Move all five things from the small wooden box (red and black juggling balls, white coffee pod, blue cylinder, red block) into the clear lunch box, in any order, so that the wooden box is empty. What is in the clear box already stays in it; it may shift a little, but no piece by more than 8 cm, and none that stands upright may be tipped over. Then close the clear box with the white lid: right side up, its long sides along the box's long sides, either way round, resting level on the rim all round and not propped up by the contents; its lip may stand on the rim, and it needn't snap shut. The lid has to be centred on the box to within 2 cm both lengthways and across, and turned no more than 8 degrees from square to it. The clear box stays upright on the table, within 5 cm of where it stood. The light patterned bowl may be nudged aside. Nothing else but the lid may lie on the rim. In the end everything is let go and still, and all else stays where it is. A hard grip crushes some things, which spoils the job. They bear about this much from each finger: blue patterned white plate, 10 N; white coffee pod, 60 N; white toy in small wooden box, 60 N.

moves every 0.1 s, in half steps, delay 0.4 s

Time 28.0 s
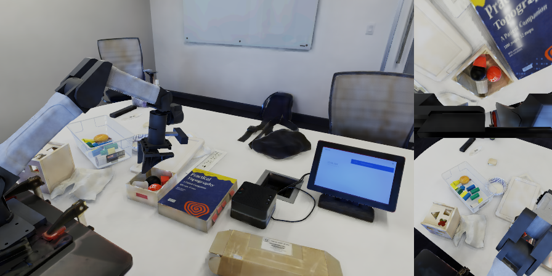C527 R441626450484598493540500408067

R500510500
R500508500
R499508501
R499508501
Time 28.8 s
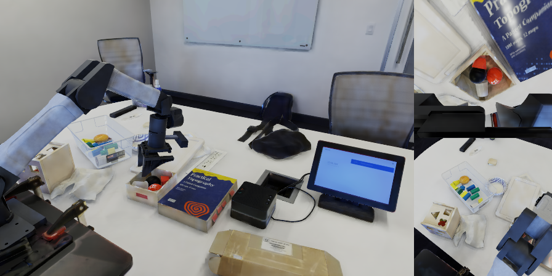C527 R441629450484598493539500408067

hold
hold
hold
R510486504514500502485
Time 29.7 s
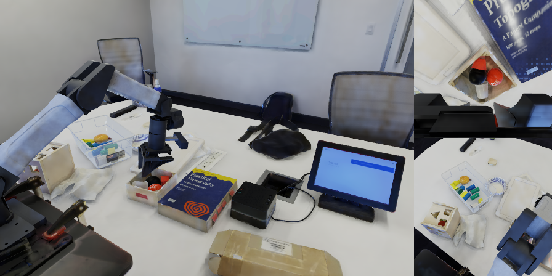C527 R440632449483598494539501408052

R486522522511496502500
R480524517507498504500
R480524517506498505500
R480524517506498505500
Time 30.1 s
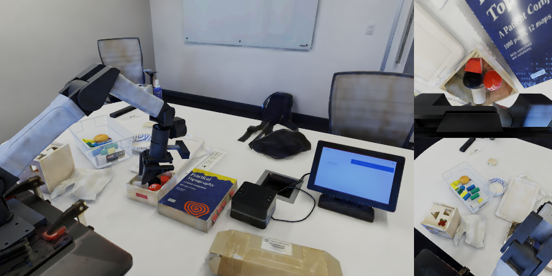C527 R441636447480598498536506407051

R482524514504500504500
R482524511
R484522512
R484520512
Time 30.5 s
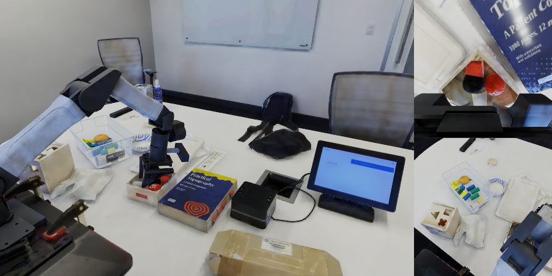C527 R440640447480598499537507407051

R486516512
R486516509504498501500
R488518505503498500500
R489520503
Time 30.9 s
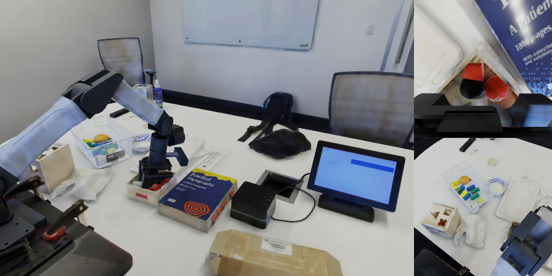C527 R439644447480598499536507407051

R493516505501498499500
R496512504
R496512504
R496510504
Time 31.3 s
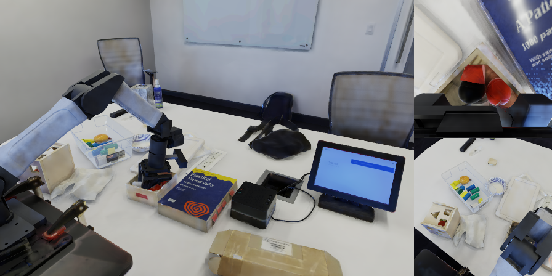C527 R438646448480598500536507407051

R496510504
R496510504
R496510504
R497508503
R499506501
R501506501
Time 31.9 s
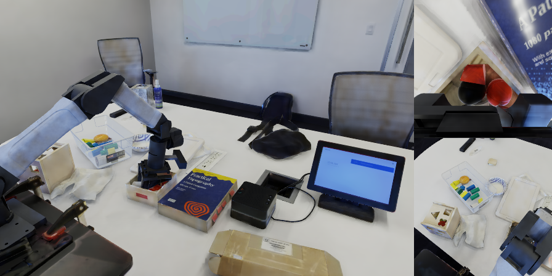C527 R438647448480598500536507407051

R503504500
R503504500
R503504500
R503504500
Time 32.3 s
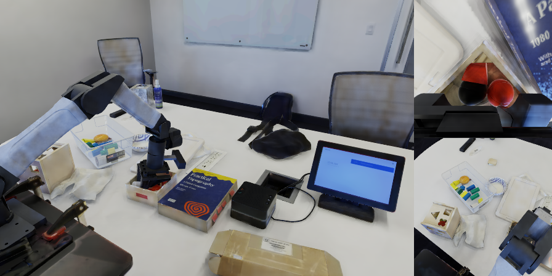C527 R437647448480598500537507407051

R503504500
R503504500
R503504500
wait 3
R501502501500500500493
R501502501500500500493
R501502501500500500487
R503498500499498499487
R503498500499498499487
R504498498499500499487
R504498498499500499487
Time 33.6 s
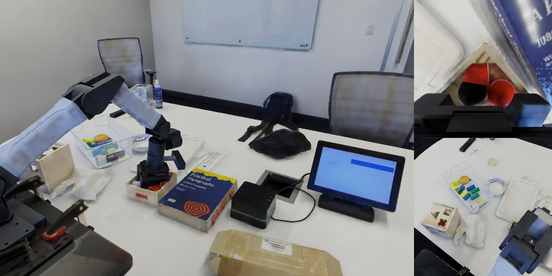C527 R437648448480598501537508407042

R504498498499500499493
R503498500499498499493
R504498498499500499493
R504498498
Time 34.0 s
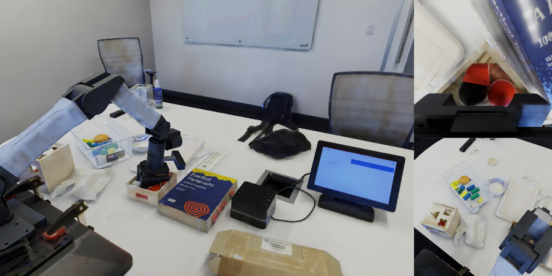C527 R437648449480598501537508407039

R504498498
hold
hold
hold
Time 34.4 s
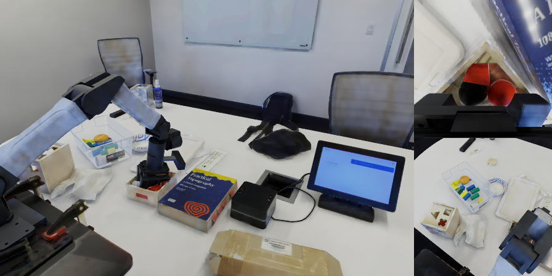C527 R437648449480598501537508407039

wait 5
R513462509503498497490
R524428521505498494490
R527412524508498494490
R521400524510500495490
R511398515508500500490
R506392511509500502490
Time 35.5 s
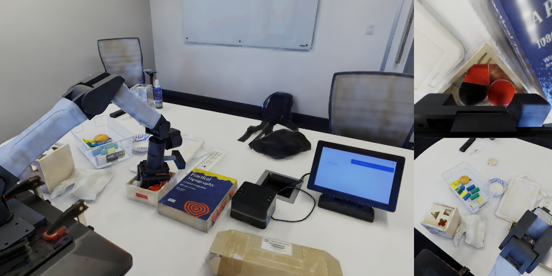C527 R438648449481598500537507407039

R506380514510500504490
R509370517510500504490
R497360524510500504490
R480356531512500505490
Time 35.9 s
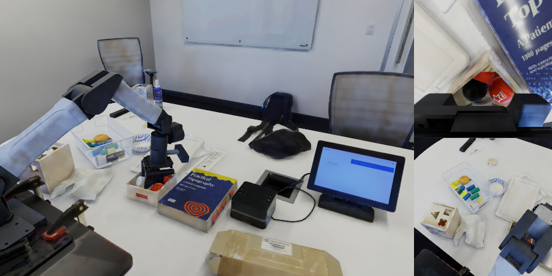C527 R442644451486599500538506408039

R453366541513496506490
R430378550514494505490
R419394554516492506490
R411400560517492505490
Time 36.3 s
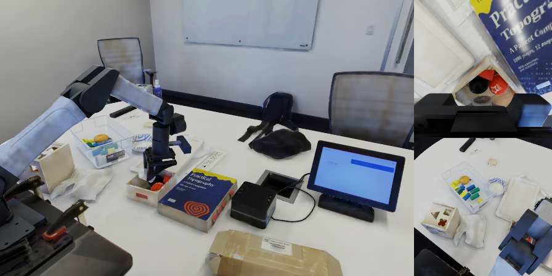C527 R444636453487599501539506408039

R411404554517494508490
R412408550517494508490
R415404558520494507490
R416400564524494506490
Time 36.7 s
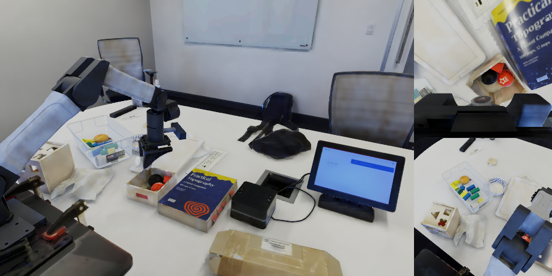C527 R439628460490599504544508411039

R419394572529494504490
R437398561527496506490
R435400566529496504490
R431400570530494503490
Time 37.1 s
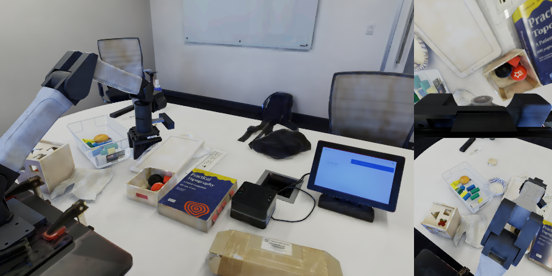C527 R429623467492599506550510414039

R425398578531494501490
R415408582530490503490
R414420584528490501490
R418434577524492503490
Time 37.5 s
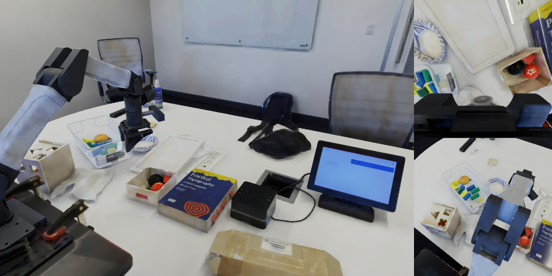C527 R421620474493599510554512417039

R419444572523492504490
R417456568520492505490
R417468565517492505490
R414480563514492505490
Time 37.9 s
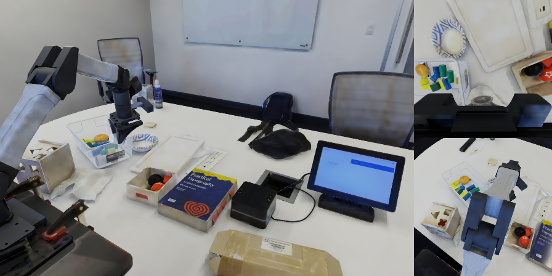C527 R410616485495598518560517422039

R414484560514490505490
R414482560514490505490
R415486558516490506490
R418492558516490506490
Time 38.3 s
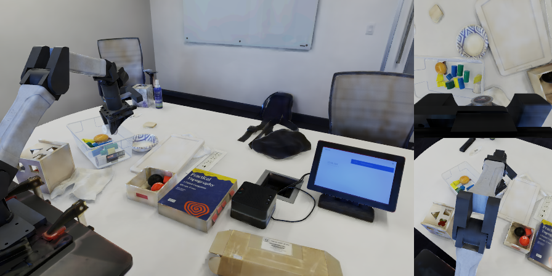C527 R400612496497596528566523428039

R421500552514490505490
R435524536509494505490
R447544520503496508490
R457558509500498508490
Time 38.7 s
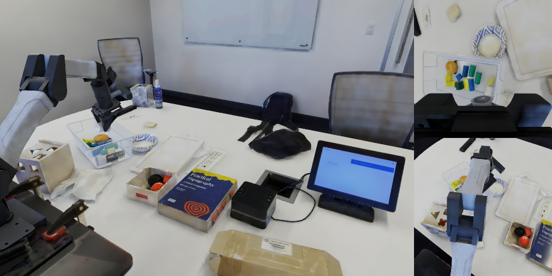C527 R389614506498594535571526434039

R469548504499498510490
R470556500499498510490
R469558499499498510490
R469550496499498510490
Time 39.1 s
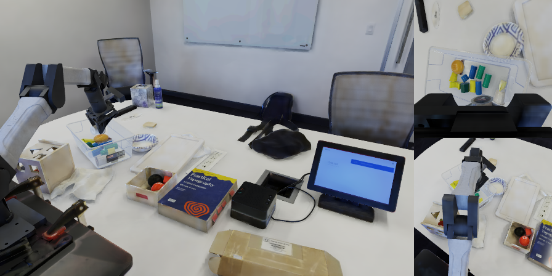C527 R382621513499592539574527438039

R467548495498498511490
R467540495498498511490
R469528496498498511490
R469522499501498511490
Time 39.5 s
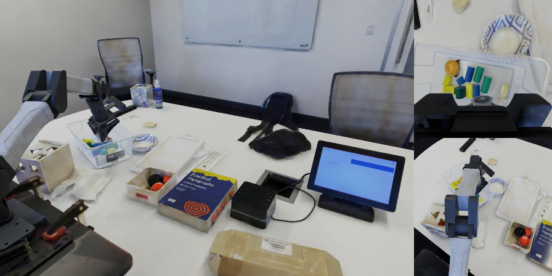C527 R381631514500592539574527438039

R468514503501498511490
R469502504503498511490
R467500500501498511490
R469502496499496513490
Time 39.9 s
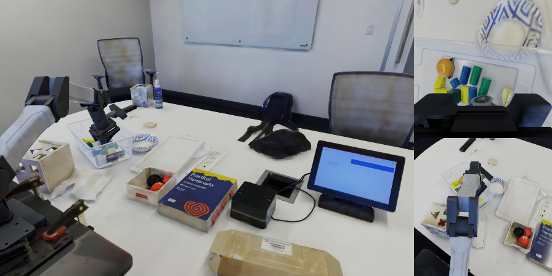C527 R381640514500592539574526438039

R467508489495496514490
R465512485495496514490
R465518482494496516490
R464520481491496516490
